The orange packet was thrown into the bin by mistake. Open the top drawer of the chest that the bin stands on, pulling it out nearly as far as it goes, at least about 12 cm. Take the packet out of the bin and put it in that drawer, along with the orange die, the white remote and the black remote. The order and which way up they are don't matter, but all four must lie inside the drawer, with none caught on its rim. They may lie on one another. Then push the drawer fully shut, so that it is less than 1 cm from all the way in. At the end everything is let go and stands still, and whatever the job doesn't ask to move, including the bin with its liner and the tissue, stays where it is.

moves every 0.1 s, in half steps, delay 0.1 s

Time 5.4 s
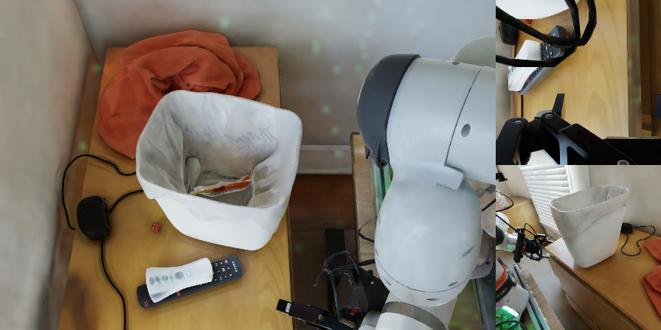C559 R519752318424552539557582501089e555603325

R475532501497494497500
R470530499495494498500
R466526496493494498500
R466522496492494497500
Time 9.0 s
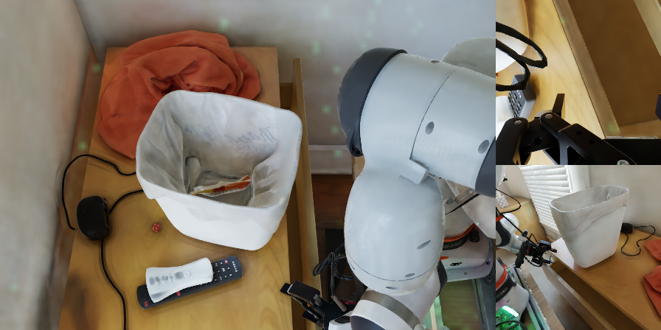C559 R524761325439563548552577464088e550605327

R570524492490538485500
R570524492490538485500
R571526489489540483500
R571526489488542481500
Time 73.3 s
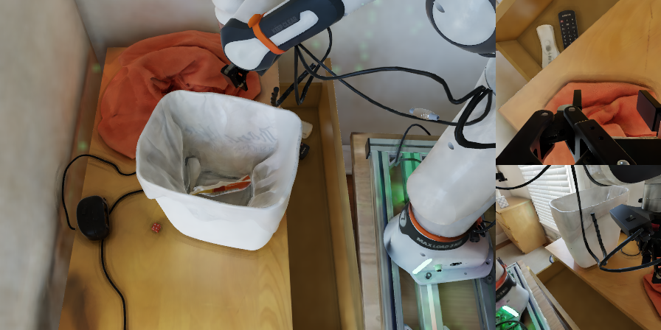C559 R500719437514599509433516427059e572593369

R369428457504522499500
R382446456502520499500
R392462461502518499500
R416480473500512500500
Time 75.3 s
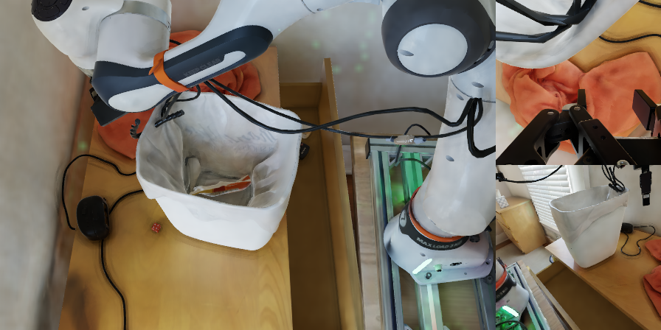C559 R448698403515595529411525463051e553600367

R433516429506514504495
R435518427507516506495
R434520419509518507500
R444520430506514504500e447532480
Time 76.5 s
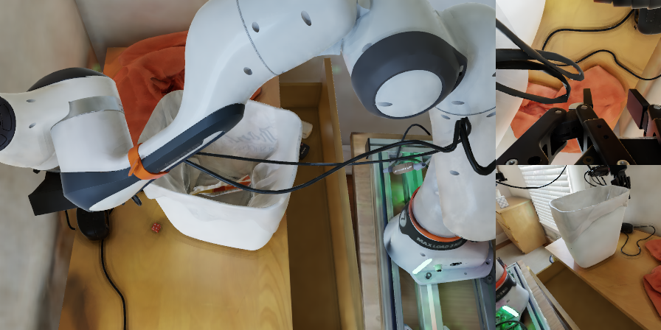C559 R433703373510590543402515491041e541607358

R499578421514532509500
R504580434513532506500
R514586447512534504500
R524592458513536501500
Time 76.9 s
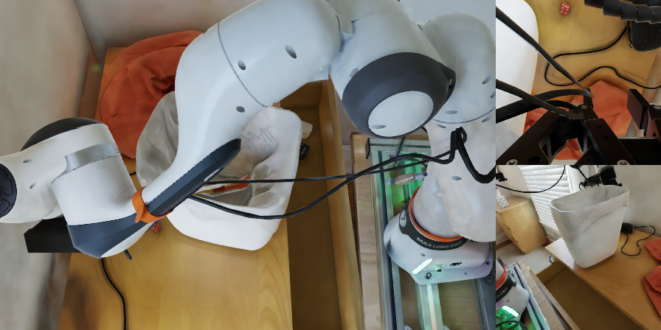C559 R434712363512587548401509507041e537610353

R525588466513534501500
R529594471513534499500
R533594474514534499500
R532590479513532499500
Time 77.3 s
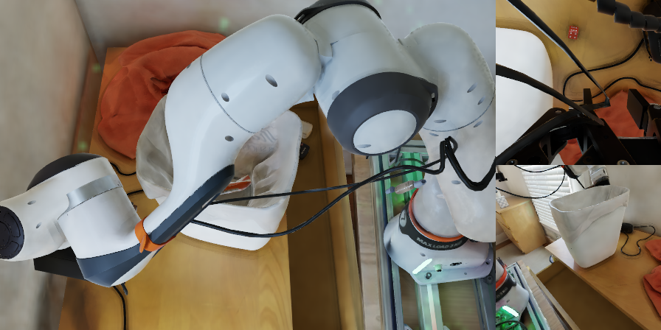C559 R440723359519583552403506526041e532614351

R527584481512530497500
R521574483510526498500
R516562485507522497500
R509552486506518498500
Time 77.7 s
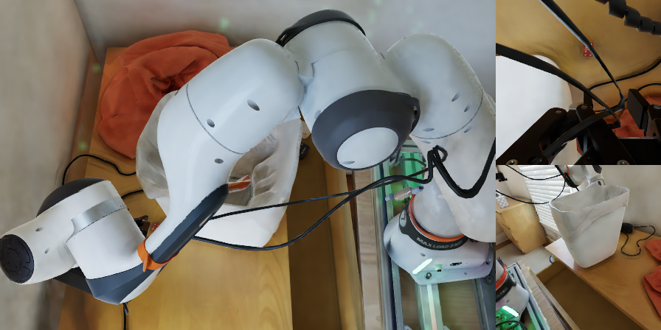C559 R445733358526580555408502540041e529619349

R507544484505514496500
R504540483503512497500
R502538482503512497500
R501538480501512497500e479534474
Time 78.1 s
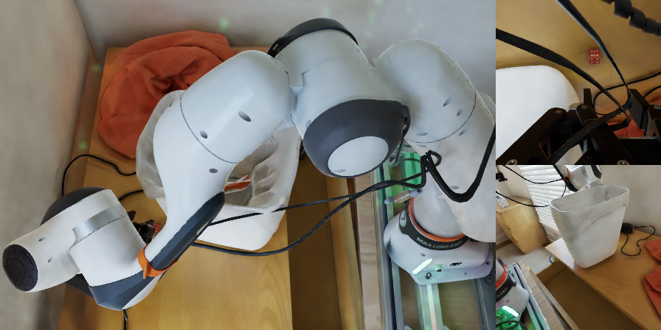C559 R447737359529578556411500546041e527621348

R502538482501512497500e478534472
R503538480500512496500
R501534476499508496500
R499530475496506495500
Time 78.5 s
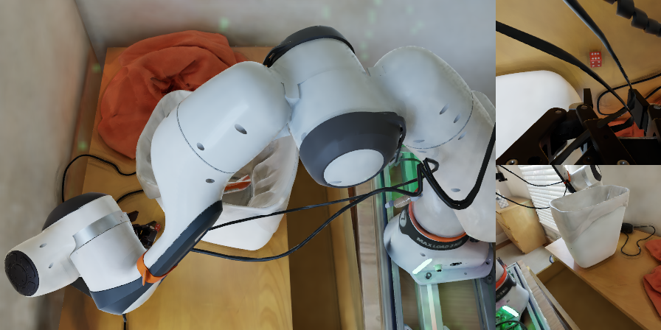C559 R448739359530576557413497549041e526623346

R499526477494506496500
R499522477493504494500
R499522477493504494500
R499522477493504494500
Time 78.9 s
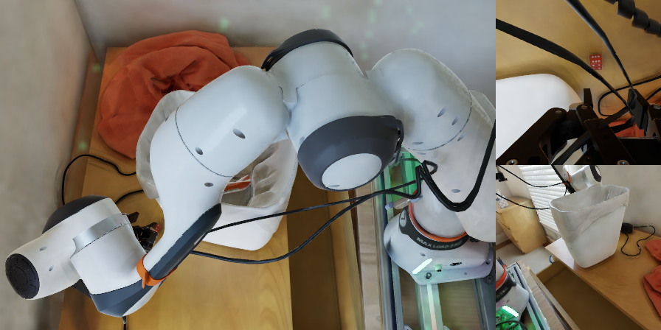C559 R448740359531576557414497550041e525624345

R499520481496502495500
R497514488
R498508494
hold
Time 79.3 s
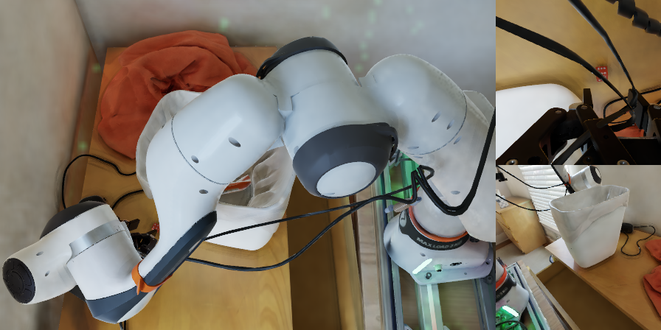C559 R448743356533576556415499552041e524626344

R499496503
R501494504
R501496502
R503498501
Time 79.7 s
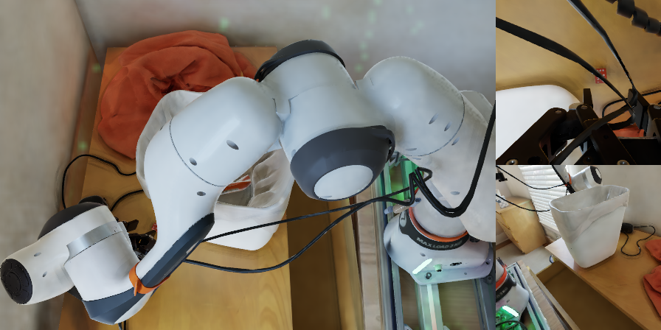C559 R447743356533576555414500552041e523627344

R504498500
R504498500
R504498500
R504498500
R504498500
R511516513498494501500
R521532526498488501500
R525546535498488501500
R524550544501490502500
R515540539501492502500
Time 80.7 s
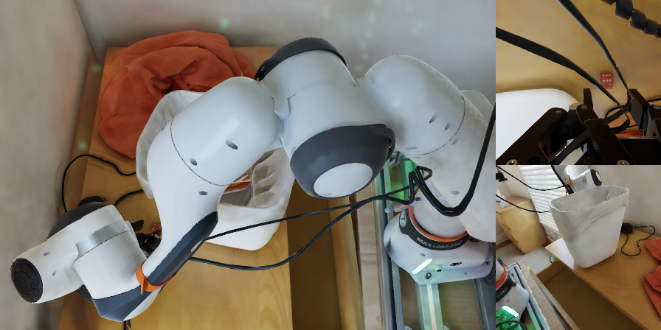C559 R450747358533576556413502550041e523626344

R508530531500494504500
R500522522500494506500
R496518517500494506500e503494492
R496514512500494506500e505496490
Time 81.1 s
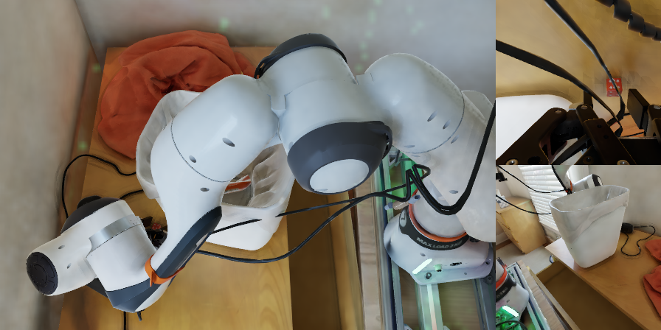C559 R453752362534576556413502549041e523627346

R495510510501494504500
R497508503
R497506499
R497506499
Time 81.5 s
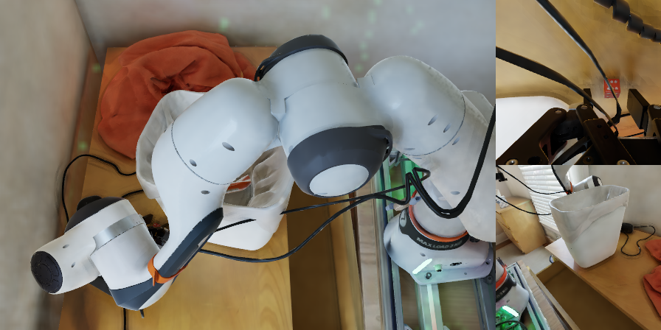C559 R453753364533576557412501548041e523627345

R497506499
R496506500
R497504499
hold
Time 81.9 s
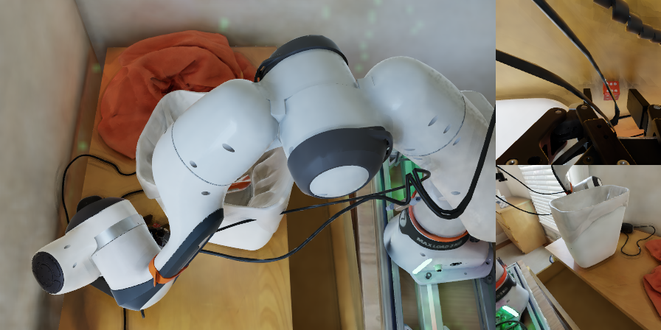C559 R452753364532576557412501548041e523627345

hold
hold
R500496500501500502460
R501496502501500502460
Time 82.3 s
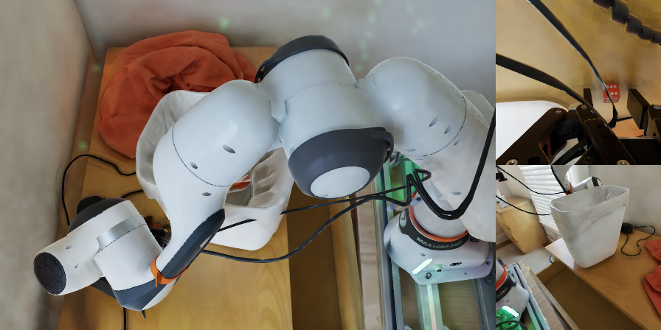C559 R452754364531576557412501547040e523626344

R501498502501500502462
R501500502500500500471
R498500501500500500481
R498502501500500500487
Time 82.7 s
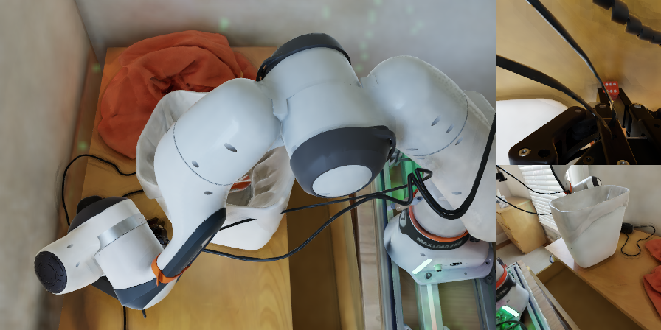C559 R452753364530577557412501547014e524625344

R498502501500500500487
R498502501500500500487
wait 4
R493476492
R490450485
R474406474496496500490
R463370461493490498490
R473390465492492497490
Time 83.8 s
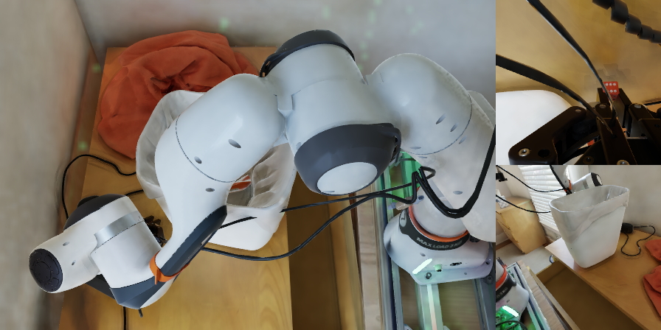C559 R450747363528577557411499545014e525623344

R489426472494496496490
R503468481496500495490
R511494489497502493490
R513504490499504492490
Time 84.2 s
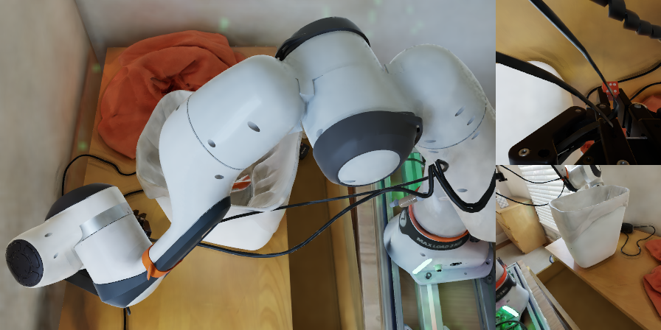C559 R446735360525579556409499542014e529619344

R513504490499504492490
R507504491498502494490
R501502491
R496500495
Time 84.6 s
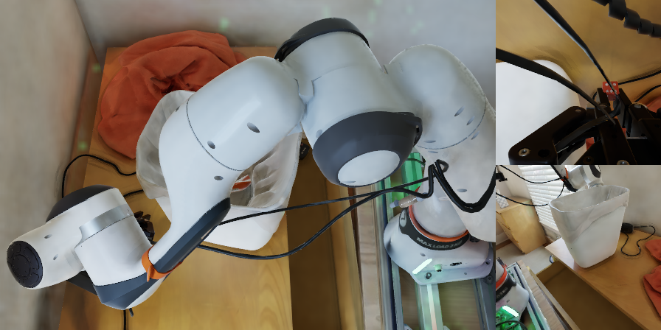C559 R448736359527578556409502542014e529619344

R493498498
R494500500
R496500501
hold
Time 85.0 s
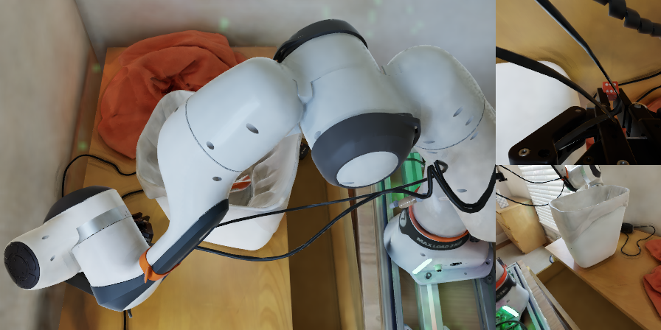C559 R447736359528579555410502542014e529619344

hold
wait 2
R481456495494492500490
R463412489487482499490
R452368493480472497490
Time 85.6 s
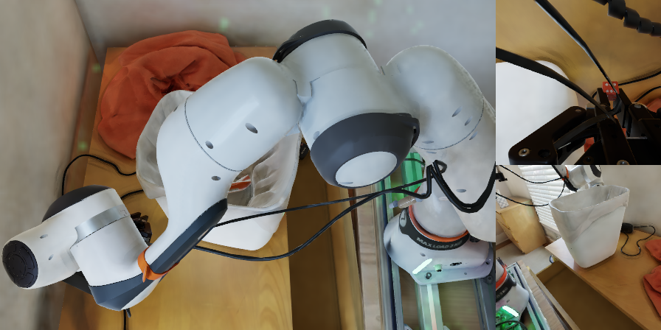C559 R446734358527579555409503541013e529619345

R451340500477468496490
R464330518474466495490
R476334533474466493490
R495344553472464489490
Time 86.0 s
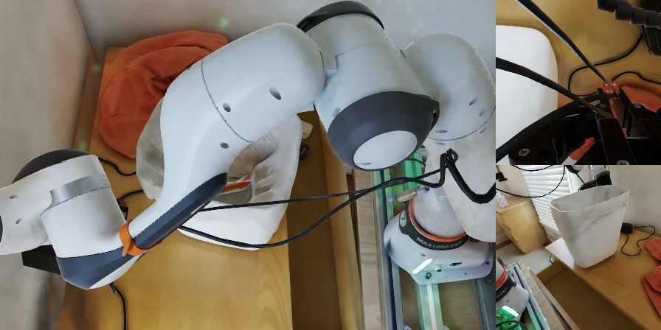C559 R438713359521585549404509525013e534613347

R509354567471464488490
R528368581471464488490
R542376589471464488490
R563390594471462488490
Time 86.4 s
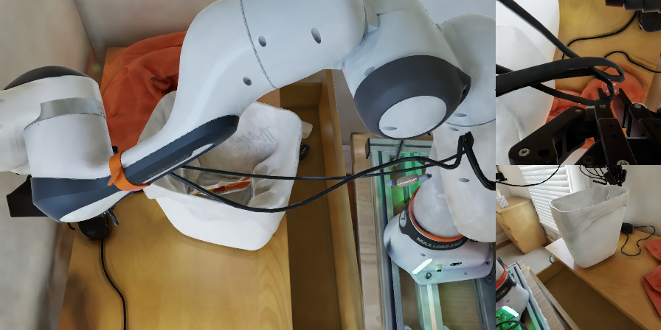C559 R437691369518590539402517506013e542606353

R579402598474462489490
R589426585477466492490
R595448572482472492490
R596464559484474493490
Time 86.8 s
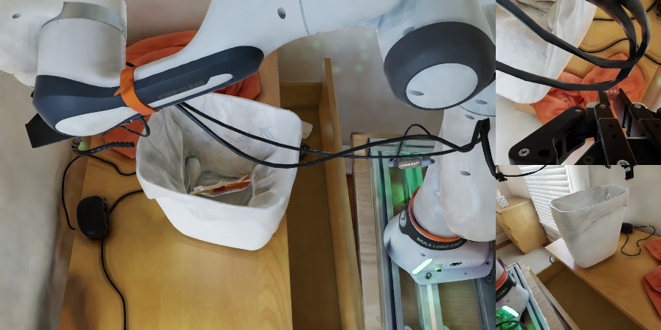C559 R446675386517594528404523483013e553599358

R578480540488480496490
R580490539488482498490
R584494544489482500490
R591496552487480501490
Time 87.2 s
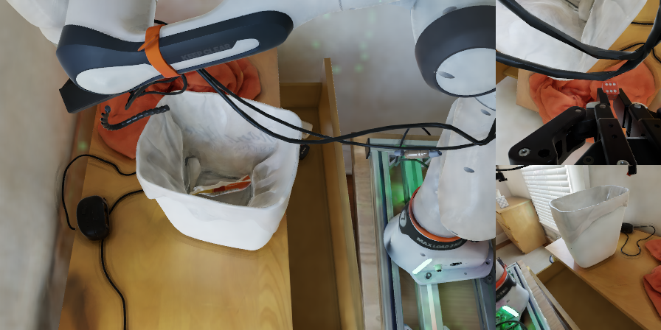C559 R455671391519595523407525473013e561595359

R578498545491484504490
R582504543491482504490
R585512542489480504490
R594520542487478505490
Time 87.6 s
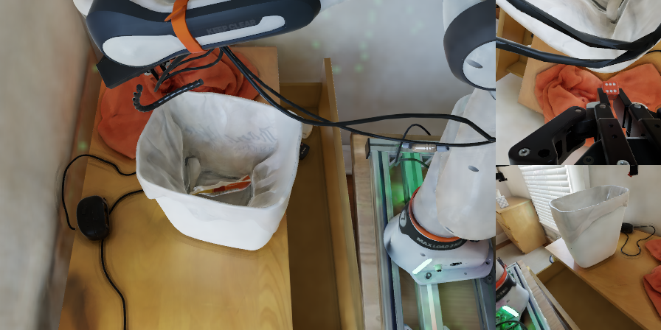C559 R466670399519597518411524461013e570592358

R580518535491484506490
R582526534492484507490
R583532532490482508490
R590542533488480507490
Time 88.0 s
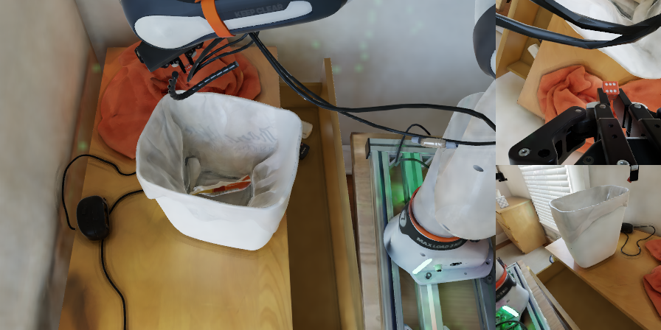C559 R475672404518597514415522453013e576590357

R578536529490484506490
R577542527492484507490
R577548526490484508490
R583556525490482508490
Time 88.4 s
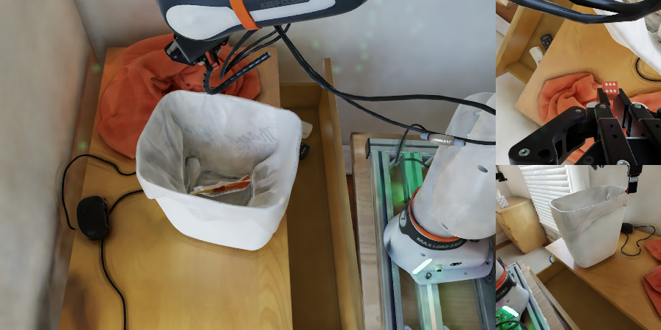C559 R486677409517598509419519444013e583589356

R571548521492486507490
R570552520493486509490
R569558518491486510490
R576566517491484510490
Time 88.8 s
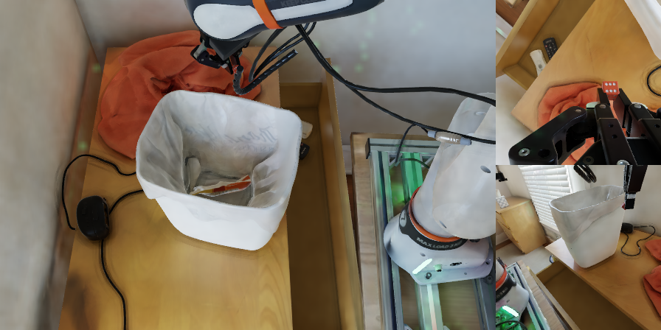C559 R495684413516599505424516437013e588589356

R563556514493486509490
R563558514493486509490
R563562512494486511490
R568570514492486512490
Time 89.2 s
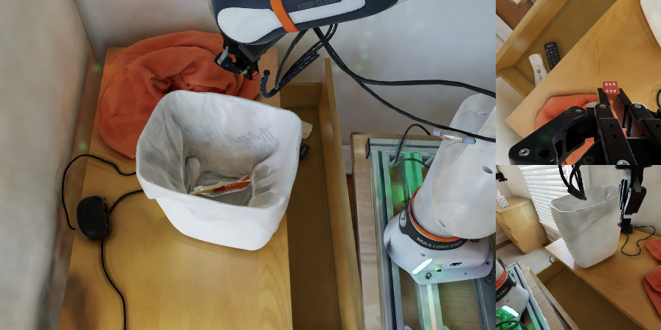C559 R505693416515599501430511430013e592589356

R559560509494488511490
R559562509494488511490
R559564507494488511490
R564570509492486512490
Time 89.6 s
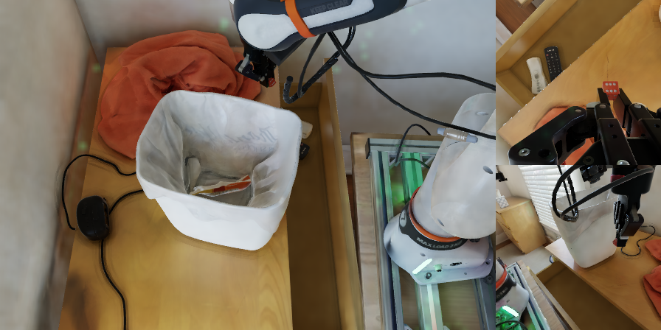C559 R512701419514599498434507425013e594589356

R554560507494490511490
R554562507494488511490
R554566507494488511490
R559574509494486511490
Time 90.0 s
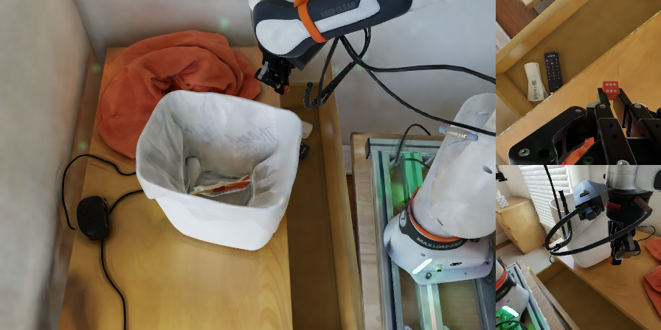C559 R520710421512599494439502421013e595589358

R550564506495490510490
R550570508495490509490
R548574507495490510490
R553582509494488511490
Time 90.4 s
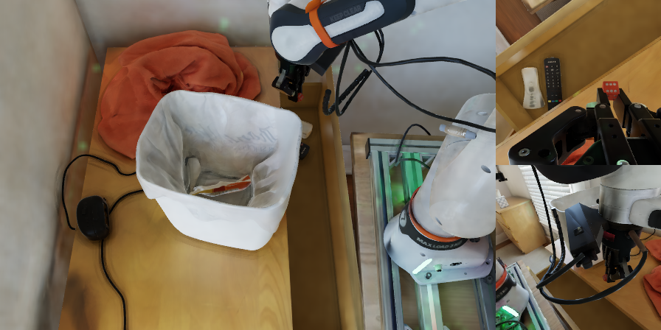C559 R528719423510599491444498417013e595589359

R546570508495490509490
R542576507497492508490
R537580507498492507490
R537592507497492508490
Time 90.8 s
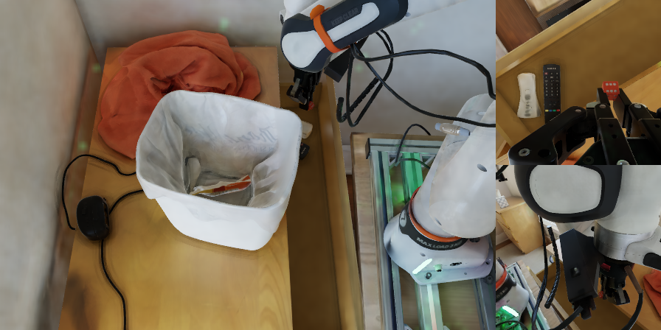C559 R535730424507599487450493414013e590590364

R533578506498494505490
R526584505500496504490
R517590504
R511592500
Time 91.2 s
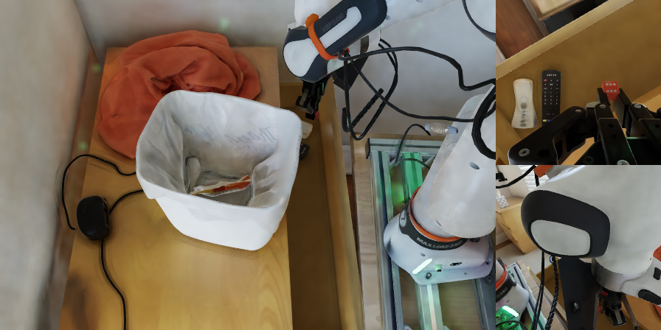C559 R539740425506599485452489413013e583591368

R511600500504498500490
R512604502507498497490
R510592503507498497490
R508594503509498494490
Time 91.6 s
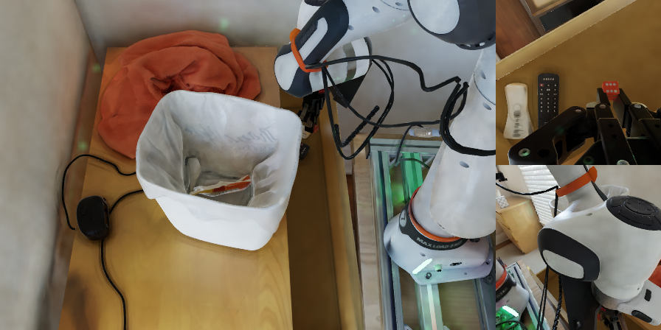C559 R539753424504599484452488413013e570595374

R506596509509498494490
R507586512507500497490
R510590515507500497490
R511594517507500497490
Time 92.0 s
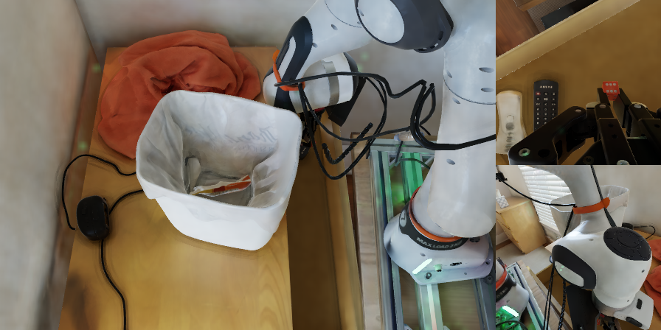C559 R539766423506599486453490412013e557602380

R511582517507500497490
R511588517507500497490
R511592517507500497490
R509576518508500499490
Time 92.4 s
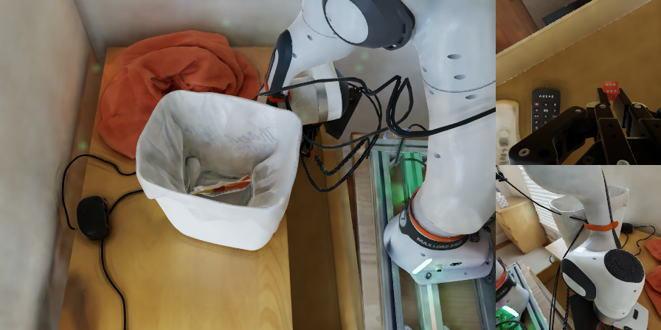C559 R540778423507599487453492412013e549611388

R511580517507500497490
R511578517508500499490
R510566515508500499490
R510560515508500499490
